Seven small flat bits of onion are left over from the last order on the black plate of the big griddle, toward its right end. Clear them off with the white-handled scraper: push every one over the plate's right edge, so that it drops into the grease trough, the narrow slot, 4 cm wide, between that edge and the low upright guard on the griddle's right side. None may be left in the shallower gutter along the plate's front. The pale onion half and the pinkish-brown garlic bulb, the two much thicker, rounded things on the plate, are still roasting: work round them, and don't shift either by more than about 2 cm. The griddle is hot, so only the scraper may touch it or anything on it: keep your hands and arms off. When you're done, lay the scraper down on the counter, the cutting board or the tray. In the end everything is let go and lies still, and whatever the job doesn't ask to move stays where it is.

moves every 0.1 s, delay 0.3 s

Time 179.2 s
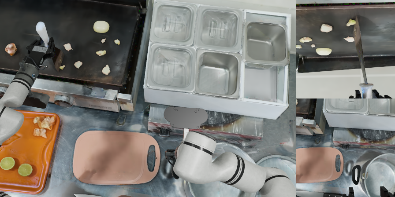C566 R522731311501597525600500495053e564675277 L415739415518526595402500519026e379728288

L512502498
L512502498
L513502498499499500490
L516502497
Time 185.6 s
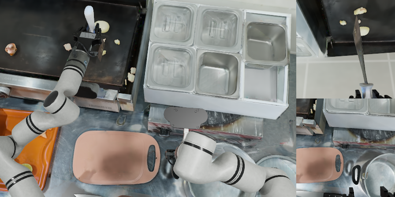C566 R522731311501597525600500495053e564675277 L454720415515527595401500515026e400720313

L485499505
L490499503
L491501503500499499490
L489502504
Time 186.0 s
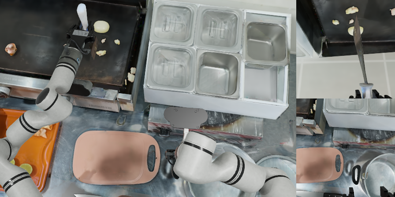C566 R522731311501597525600500495053e564675277 L448719417514527595401499515026e398720311

L486504505
L486504505
L486504505
L486504504501499500490
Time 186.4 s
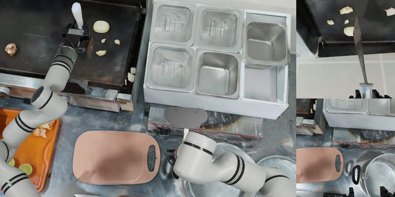C566 R522731311501597525600500495053e564675277 L444720418514527595401500514026e396721309

L486504504
L491502503
L491502503
L489502504
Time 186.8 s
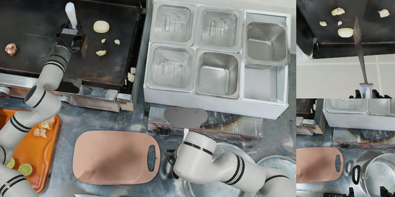C566 R522731311501597525600500495053e564675277 L438723420513527596401499513026e393723307

L485504505
L486504505
L487504505500499499490
L486503505
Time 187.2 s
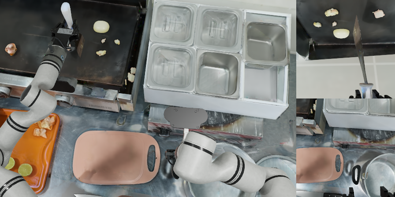C566 R522731311501597525600500495053e564675277 L434725422513527596401499513026e392724306

L487503504
L491502503
L491502503
L489502504
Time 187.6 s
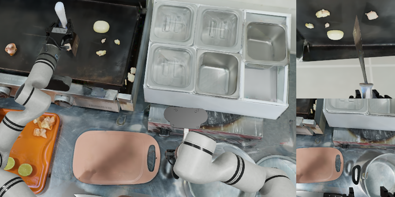C566 R522731311501597525600500495053e564675277 L430726424512527596401500513026e391725305

L485504504
L486503504500499500490e499506499
L486503505e500506499
L487505505
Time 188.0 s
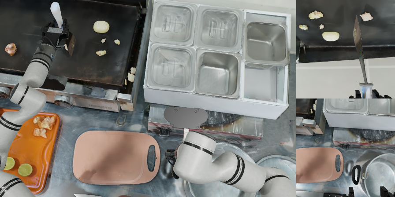C566 R522731311501597525600500495053e564675277 L425728426512527596401500513026e390726304

L486506504
L492503503
L492503503
L491503504
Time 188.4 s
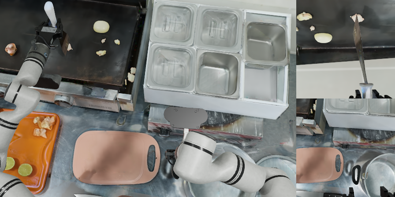C566 R522731311501597525600500495053e564675277 L419730428511527596401499512025e389727303

L488505504500499499490
L490504503
L492503503
L492504503
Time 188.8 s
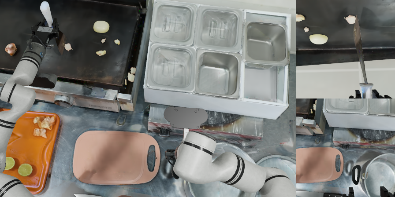C566 R522731311501597525600500495053e564675277 L416732429511527596401499511025e389728303

L493504503
L493503503
L494502502
L497504501
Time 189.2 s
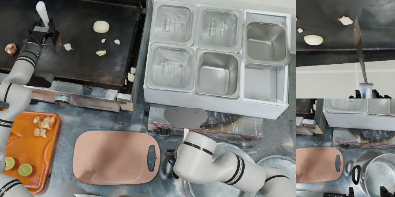C566 R522731311501597525600500495053e564675277 L413733430510527596401500511025e389728303

L499505500
L499506500
L499505500
L500505501
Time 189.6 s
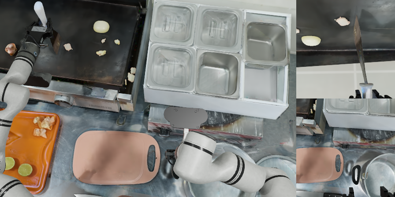C566 R522731311501597525600500495053e564675277 L411734431511527596401500511025e388729302

L500505501
L499505500
L498506500
L499506500
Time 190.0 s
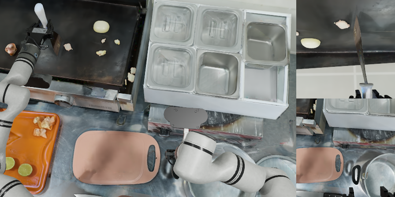C566 R522731311501597525600500495053e564675277 L411736431511527596401500511025e388730302

L500505501
L499504501
L499505500
L499504500
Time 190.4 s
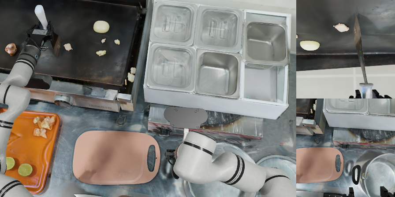C566 R522731311501597525600500495053e564675277 L410739431511527596401500511025e388731302

L499503500
L499503500
L499503500
L499503500
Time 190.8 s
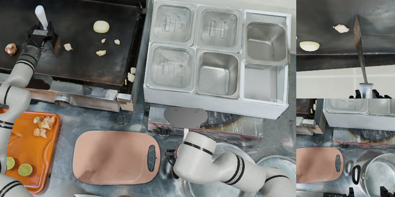C566 R522731311501597525600500495053e564675277 L410739431511527596401500511025e388732302

L499503500
L499503499
L499502499
L499502499
L499502500
L500502500
L506501499
L512500499
L516499499
L517499499
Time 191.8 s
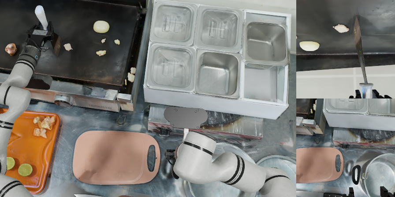C566 R522731311501597525600500495053e564675277 L410739431510527596401500511025e388732302

L517500499
L518500499
L518500499
L519500499
